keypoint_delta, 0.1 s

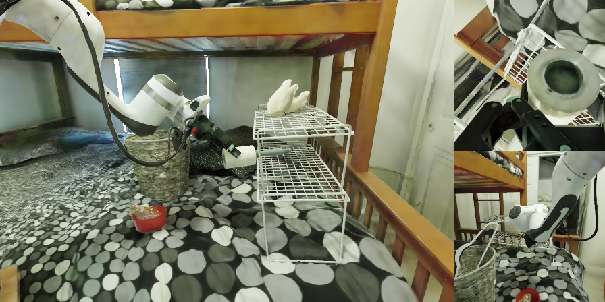R 26 245 713, 76 60 -27, -13 54 83, 61. Camera 505, 0 30 95, 100 0 0

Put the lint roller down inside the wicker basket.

R448439512458566535466513473
